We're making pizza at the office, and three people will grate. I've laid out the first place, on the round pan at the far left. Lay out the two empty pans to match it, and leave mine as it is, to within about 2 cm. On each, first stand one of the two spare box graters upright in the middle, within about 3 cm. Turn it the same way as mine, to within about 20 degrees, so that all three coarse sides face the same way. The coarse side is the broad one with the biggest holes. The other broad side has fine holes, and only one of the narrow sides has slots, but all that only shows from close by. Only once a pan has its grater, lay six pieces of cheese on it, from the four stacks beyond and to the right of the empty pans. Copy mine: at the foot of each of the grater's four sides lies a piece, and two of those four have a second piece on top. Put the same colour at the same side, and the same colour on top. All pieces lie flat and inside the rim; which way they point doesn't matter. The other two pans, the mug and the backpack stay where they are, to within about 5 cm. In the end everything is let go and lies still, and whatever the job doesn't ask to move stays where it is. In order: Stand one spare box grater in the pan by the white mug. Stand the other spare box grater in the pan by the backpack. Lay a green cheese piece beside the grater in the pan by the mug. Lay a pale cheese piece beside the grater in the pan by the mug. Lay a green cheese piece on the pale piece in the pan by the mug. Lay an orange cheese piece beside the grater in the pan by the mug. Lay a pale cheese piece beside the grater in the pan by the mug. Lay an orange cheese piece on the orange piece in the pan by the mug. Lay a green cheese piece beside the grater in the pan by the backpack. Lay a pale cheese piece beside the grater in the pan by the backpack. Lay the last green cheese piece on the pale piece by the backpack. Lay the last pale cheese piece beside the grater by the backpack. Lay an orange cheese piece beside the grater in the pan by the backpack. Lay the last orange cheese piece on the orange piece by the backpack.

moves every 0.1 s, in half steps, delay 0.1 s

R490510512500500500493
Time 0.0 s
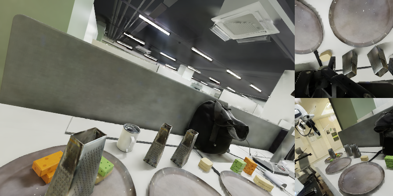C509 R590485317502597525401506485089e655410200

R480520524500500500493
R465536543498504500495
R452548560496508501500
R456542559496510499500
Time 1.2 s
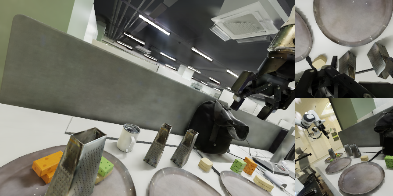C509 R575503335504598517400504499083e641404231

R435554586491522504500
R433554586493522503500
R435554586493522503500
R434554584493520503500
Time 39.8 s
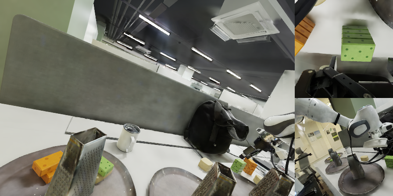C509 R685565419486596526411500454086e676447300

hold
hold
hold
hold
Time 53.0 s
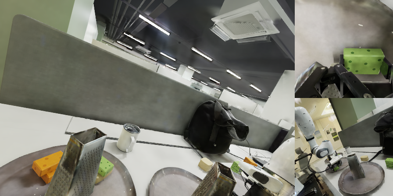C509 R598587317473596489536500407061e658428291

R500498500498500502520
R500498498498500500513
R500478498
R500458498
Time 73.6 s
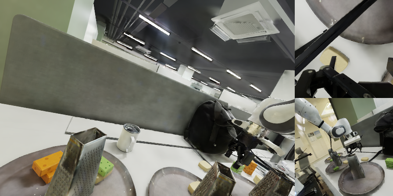C509 R631562381491599506477504403086e659425287

R560500548494538509500
R553500545494534509500
R558502550496536509500
R559502552496538511500
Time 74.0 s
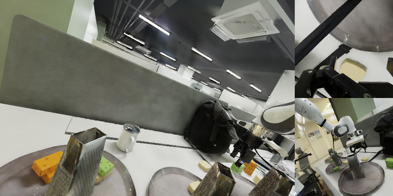C509 R643562388490599509458504409086e662427289

R552502547496534511500
R556504550496536511500
R559506554496538511500
R552506551496534509500
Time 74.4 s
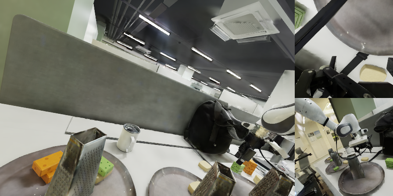C509 R653562395489599512442504419086e665431292

R555508555498534511500
R557510556498536511500
R552510551498534511500
R557512554498536511500
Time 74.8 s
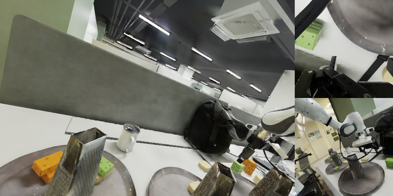C509 R663564402490598515428504430086e668435295

R560512558498538511500
R553512553500534510500
R553514553500530510500
R546514548498524509500
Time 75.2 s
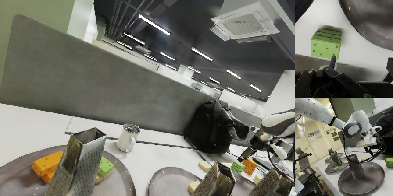C509 R674566409491598519417503444086e670440298

R539512546498520509500
R532510541498516509500
R522508532498512509500
R515508526496508509500
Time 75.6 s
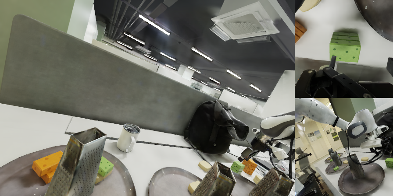C509 R681568415493597522412504453086e672445300

R510506521495506507500
R509506517495504507500
R507506515495504507500
R507506513495502507500
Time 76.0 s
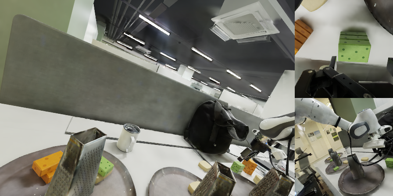C509 R684569418493597522411504455086e673448302

R507506513493502507500
R506504511493502507500
R502502510495502507500
R497500507495502507500
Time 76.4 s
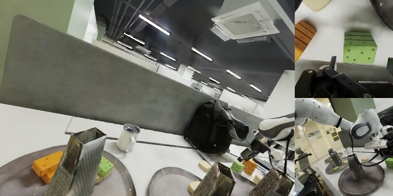C509 R686570419493597522410504456086e673451303

R494498503495500507500
R492498501495500507500
R492496500495500507500
R492496500495500507500
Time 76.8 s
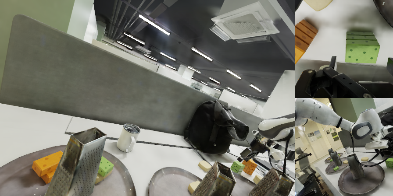C509 R687570420493597522410503456086e673451303

R492496501495500507500
R494498501497498505500
R494500501
R496502501
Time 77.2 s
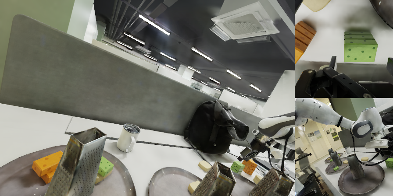C509 R686570420491598520409500457086e673452303

hold
hold
hold
hold
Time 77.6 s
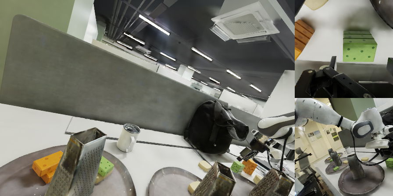C509 R686570420490598520410500456086e673452304

hold
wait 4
R500512500
R500522500
R500530500
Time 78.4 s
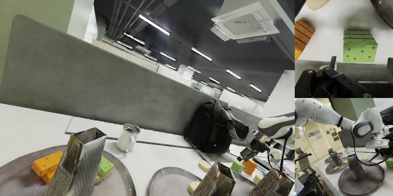C509 R686570420490597520410500456086e674453304

R500528500
R501526504
R503522507
R504522511
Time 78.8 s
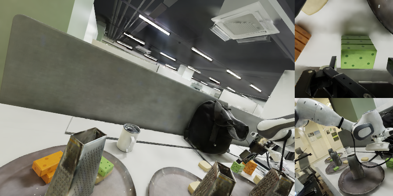C509 R685574418489598518410498456086e674454304

R504524511
R504524511
R505522513506500499500
R505516513506500497500
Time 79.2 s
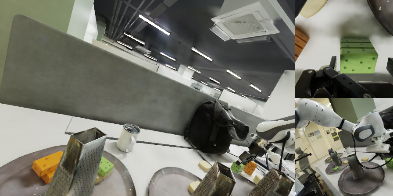C509 R685577418489598517410498456086e674456305

R505510513506502497500
R505506513506502497500
R505504513506502497500
R505504513506502497500
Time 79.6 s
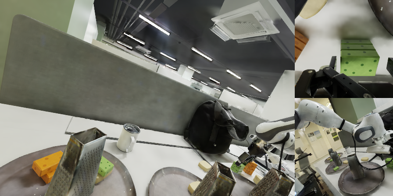C509 R685578418489598518410498456086e674457305

R502504510
R501504506
R501504504
hold
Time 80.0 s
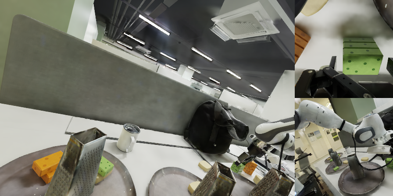C509 R686578420489597520410499456086e674457305

hold
hold
hold
hold
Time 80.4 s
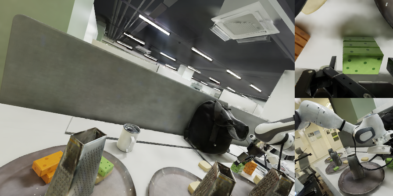C509 R685578420490597520410500456086e674458305

hold
hold
hold
hold
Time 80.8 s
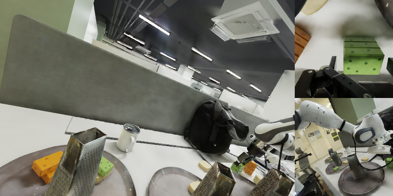C509 R686579420490597520410500456086e674458306

R500498498500500500460
R500500498500500500460
R500500498500500500460
R500500498500500500460
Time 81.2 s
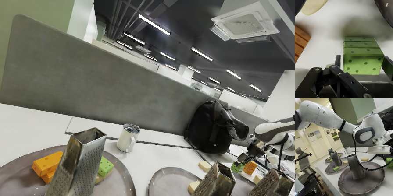C509 R686579420490597520410500457067e674458306

R500500498500500500460
R500500498500498500460
R500488498500498500460
R500474498500498500460
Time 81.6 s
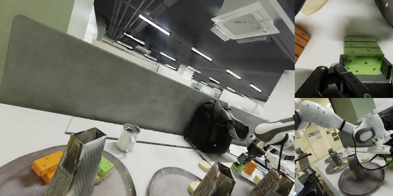C509 R686579420490597520410500457061e674457305

R500446498
R500416498
R499422494
R495442487
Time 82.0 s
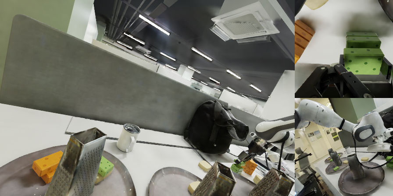C509 R686574422491597522410501457061e674456305

R494468479494500503490
R491486475494500503490
R491494473493500503490
R493492475494500503490
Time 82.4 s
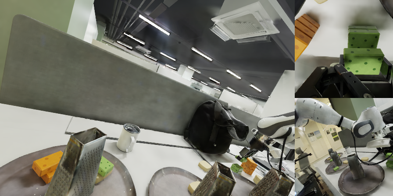C509 R687569423491597523410502457061e673453304

R494488481
R497486486
R499488492
R499494496
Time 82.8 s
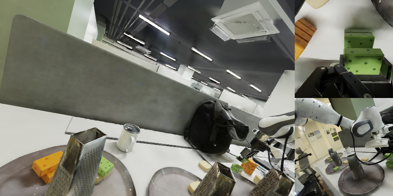C509 R686568420490597521410500457061e673451303

hold
R498504502
R499506504
R499504504
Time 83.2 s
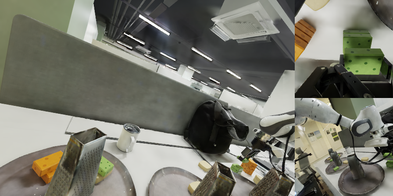C509 R686567419490597520410500457061e674450302

R501504506
R501504506
R501504506
R501504506
R501504506
R501504506
R501504506
R501502506
R501502506
R501502506
R501500506
R501500506
R501500506
R501500504
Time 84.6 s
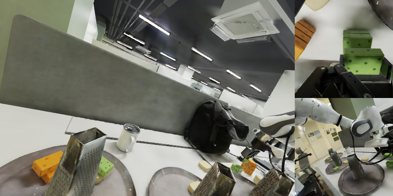C509 R686568419490597520410500457061e674451303

hold
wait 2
R482500489500498500490
R465498478500496500490
R442498460500486500490
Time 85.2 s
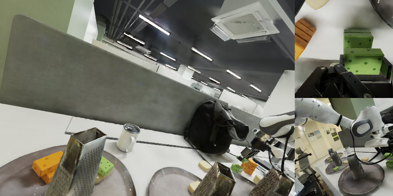C509 R685568420490597521410500456061e674451303

R426496441498480500490
R431490434498476498490
R431484425497468496490
R432480419499460496490
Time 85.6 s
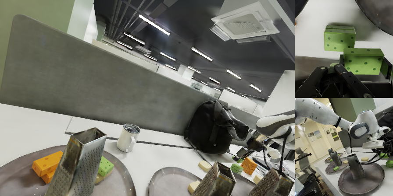C509 R676570418487597520412498452061e672449302

R443480423499462496490
R440480420499458496490
R437480416499454494490
R447482423499458494490
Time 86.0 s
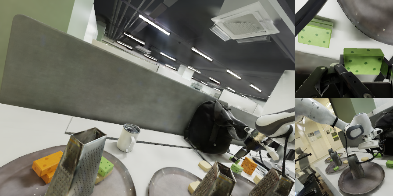C509 R664569410483597518423498436061e671443300

R444482419499456494490
R440482418499454494490
R449482424501458496490
R447482423501456496490
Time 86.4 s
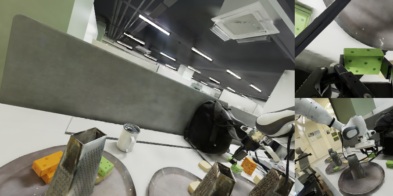C509 R654569403480597514437498423061e670439297

R444482419501454496490
R453484425501458494490
R447484424501458494490
R443484423501454494490
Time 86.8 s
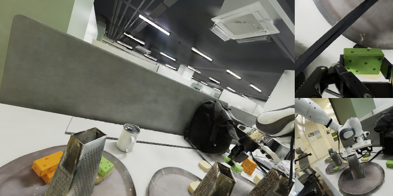C509 R644568396477597511452498412061e669436295

R452484428501458494490
R449486426501456494490
R447486423501454494490
R456486429501458494490
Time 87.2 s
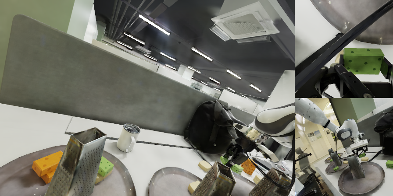C509 R635568390476597507467499406061e668434294

R451488426501456496490
R449488422501454494490
R458488429501458494490
R455490425501456494490
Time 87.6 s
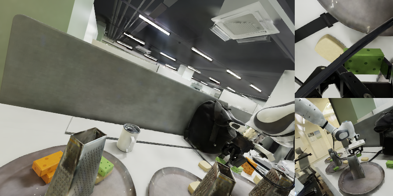C509 R623568382474597502488499401061e666432293

R451492424501454494490
R460492430501458494490
R456494427501456494490
R453496425500452492490
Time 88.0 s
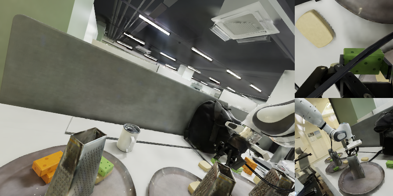C509 R615568376474597499504500400061e665431292

R461496432500456492490
R454498429500454492490
R451500426500452492490
R461500432500458492490
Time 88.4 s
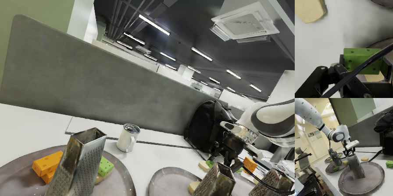C509 R604569368474596495525501403061e663431292

R456506429500456492490
R454510429500454492490
R461510434499456492490
R460520438499462492490
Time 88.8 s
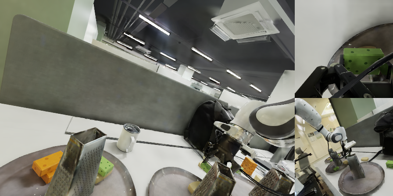C509 R595570361476597491542502409061e660431293

R465526444499468494490
R472532448499474494490
R477532455499478494490
R487528466499482496490
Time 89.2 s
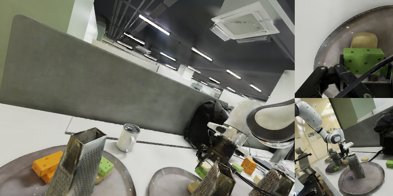C509 R587573354479597488553501415061e656432294

R498528476501486496490
R505528485501490496490
R508528490503492495490
R509528494504492497490
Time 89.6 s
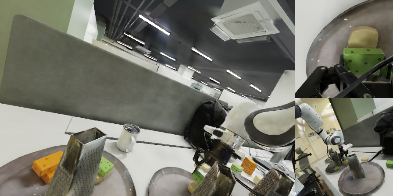C509 R585577351480597486557500418061e655434296

R505526495504492497490
R505526495504494497490
R506524497502494498490
R506518497502494498490
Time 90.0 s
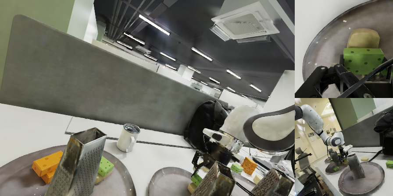C509 R585580350480597486557500418061e654435297

R506512499502494498490
R506506499503494495490
R506504499503494495490
R508504499503494495490
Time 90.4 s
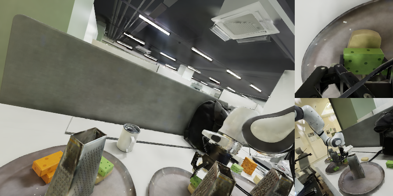C509 R584581350479597486557500418061e654437298

R507504497503494495490
R507502497504496497490
R506500497
R506498497
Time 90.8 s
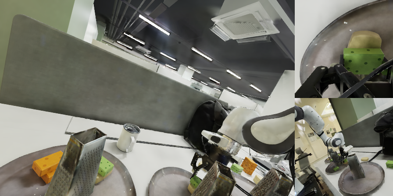C509 R585582350481597486559500419061e654437298

R506498497
R506498497
R506498497
R506498497
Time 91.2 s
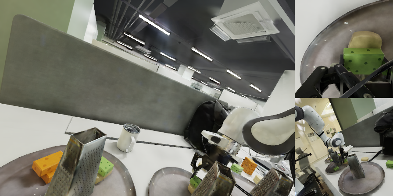C509 R585582350481597487559501420061e654437298

R506496497
R506496497
R504496497
R504498497
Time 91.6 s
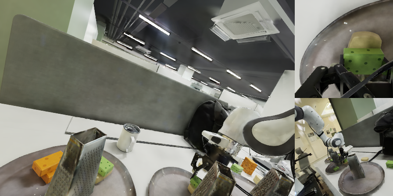C509 R585582350481597487559501420061e654436298

hold
hold
hold
hold
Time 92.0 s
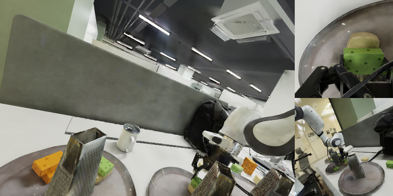C509 R586582350481597487559501419061e654436298

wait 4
R498498500498500500520
R498498500498500500520
R498498500498500500520
R498496500498500500513
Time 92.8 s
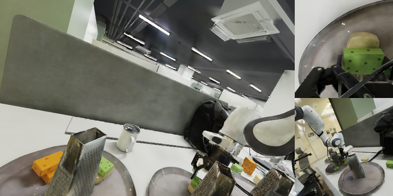C509 R586582350481597487559501419073e654436298

R498478500
R500458500
R520428510498506498500
R540406519498510498500
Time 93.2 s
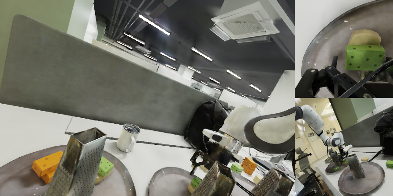C509 R585580350481597487559501420081e654435297

R569402532496526499500
R591408538496538501500
R596430537496546501500
R594446533496548501500
